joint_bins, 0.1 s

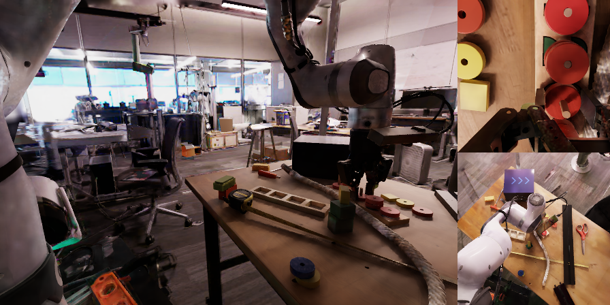R joints -8 36 -2 -98 0 135 -71, 669 -107 27, 0 -1 -100, -88 48 -1, 36. Camera 69 -308 265, 62 75 -22, 77 -64 -3

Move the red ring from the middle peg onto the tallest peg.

127 126 128 128 129 124 127 79
